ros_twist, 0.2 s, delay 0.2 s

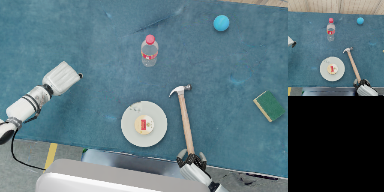R 231 -212 48, 59 -4 -81, 7 100 0, 48, tips -36 92 123, -53 133 137, -39 79 76, -54 83 61, -64 75 55. L 411 268 147, 1 3 -100, 77 -63 -1, 40, tips -3 86 132, 13 122 148, 18 84 88, 28 75 78, 50 74 68. Camera 225 -26 1107, 18 2 -98, 13 -99 0

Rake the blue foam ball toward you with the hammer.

right_twist: {linear: {x: -0.003, y: -0.001, z: -0.014}, angular: {x: 0.00, y: 0.00, z: 0.00}}
right_gripper: {position: 0.045}
right_thumb: {thumb_x: 0.000, thumb_y: 0.000, thumb_z: 0.000}
right_index: {index_x: 0.000, index_y: 0.000, index_z: 0.000}
right_middle: {middle_x: 0.000, middle_y: 0.000, middle_z: 0.000}
right_ring: {ring_x: 0.000, ring_y: 0.000, ring_z: 0.000}
right_little: {little_x: 0.000, little_y: 0.000, little_z: 0.000}
left_twist: {linear: {x: 0.000, y: 0.000, z: 0.000}, angular: {x: 0.00, y: 0.00, z: 0.00}}
left_gripper: {position: 0.046}
left_thumb: {thumb_x: 0.000, thumb_y: 0.000, thumb_z: 0.000}
left_index: {index_x: 0.000, index_y: 0.000, index_z: 0.000}
left_middle: {middle_x: 0.000, middle_y: 0.000, middle_z: 0.000}
left_ring: {ring_x: 0.000, ring_y: 0.000, ring_z: 0.000}
left_little: {little_x: 0.000, little_y: 0.000, little_z: 0.000}
